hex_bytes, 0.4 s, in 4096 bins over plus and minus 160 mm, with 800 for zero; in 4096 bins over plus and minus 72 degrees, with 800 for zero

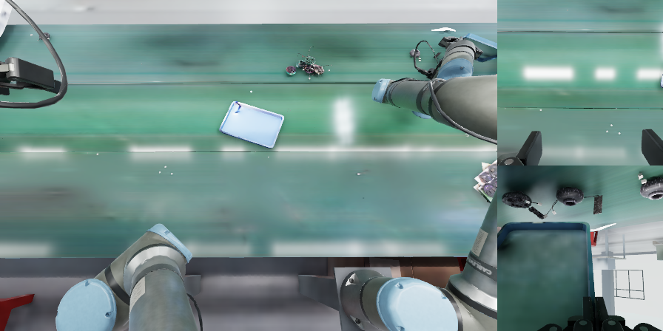R 754 595 744, 55 28 79, -82 1 57, 6. L -380 332 294, -1 89 46, 100 -1 3, 88. Camera 749, 0 92 40, 100 0 0

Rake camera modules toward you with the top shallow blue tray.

8057FF80C800800800FFF800800800800800800000
